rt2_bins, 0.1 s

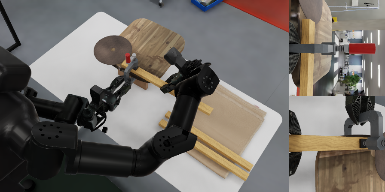R 548 -202 213, -2 59 -81, 100 7 2, 30. L 478 -56 211, 99 9 -6, 9 -100 1, 14. Camera -68 -611 1270, 41 35 -84, 64 -77 -1

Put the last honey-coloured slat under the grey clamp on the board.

0 129 128 128 128 128 128 255 128 128 128 128 128 128 255
